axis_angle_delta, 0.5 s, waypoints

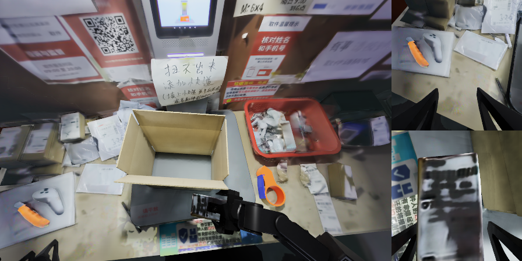R 390 47 78, 17 48 -86, 97 -24 5, 88. L 305 529 202, 64 30 -70, 43 -90 0, 52. Camera 393 145 714, 44 -4 -90, -3 -100 3

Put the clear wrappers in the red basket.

right position: -0.7 -1.8 6.0; rotation: -0.04 0.07 -1.00 2.0; gripper: 8.9
left position: 0.0 0.0 0.0; gripper: 5.2
